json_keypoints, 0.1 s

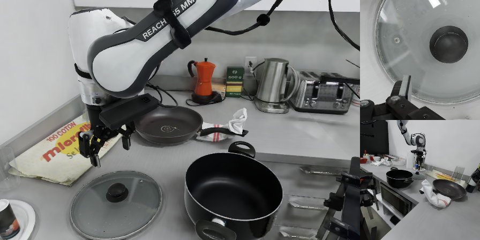R 691 272 151, 2 -3 -100, 0 100 -3, 88. Camera 269 539 502, 54 -71 -45, -79 -62 2
{"arm": {"points": [689.6, 275.6, 271.4, 691.5, 218.7, 152.9, 691.4, 326.3, 150.1]}}

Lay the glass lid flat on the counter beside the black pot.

{"arm": {"points": [682.2, 277.9, 275.1, 682.2, 224.1, 155.1, 681.9, 331.4, 155.0]}}
